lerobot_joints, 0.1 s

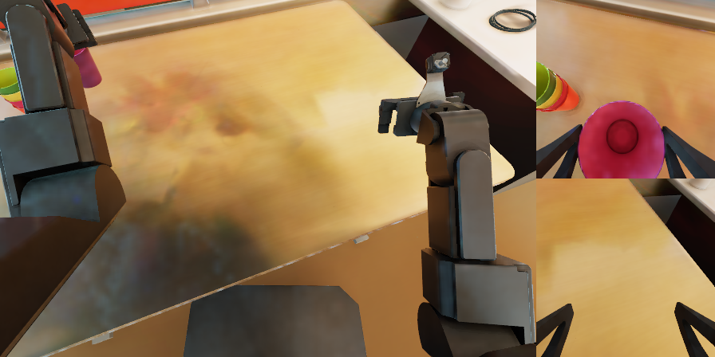R joints -11 10 -2 -106 -3 2 60, 604 -271 134, 84 -8 -54, -1 -99 14, 99. L joints 44 -16 11 70 -4 15 -75, 712 464 196, 55 39 -74, 56 -83 -2, 76. Torso joints 100. Base. Camera 217 25 508, 49 0 -87, 1 -100 0
{"right_j1.pos": -10.8, "right_j2.pos": 10.4, "right_j3.pos": -1.7, "right_j4.pos": -106.1, "right_j5.pos": -3.1, "right_j6.pos": 1.9, "right_j7.pos": 60.0, "right_grip.pos": 99, "left_j1.pos": 43.9, "left_j2.pos": -16.4, "left_j3.pos": 10.5, "left_j4.pos": 70.0, "left_j5.pos": -4.3, "left_j6.pos": 15.1, "left_j7.pos": -75.1, "left_grip.pos": 76, "t1.pos": 100.0, "forward.pos": 0.0, "left.pos": 0.0, "turn_left.pos": 0.0}

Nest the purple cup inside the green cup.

{"right_j1.pos": -10.8, "right_j2.pos": 10.4, "right_j3.pos": -1.7, "right_j4.pos": -106.1, "right_j5.pos": -3.1, "right_j6.pos": 1.9, "right_j7.pos": 60.0, "right_grip.pos": 99, "left_j1.pos": 45.1, "left_j2.pos": -19.8, "left_j3.pos": 12.5, "left_j4.pos": 69.8, "left_j5.pos": -4.4, "left_j6.pos": 15.1, "left_j7.pos": -75.7, "left_grip.pos": 70, "t1.pos": 100.0, "forward.pos": 0.0, "left.pos": 0.0, "turn_left.pos": 0.0}
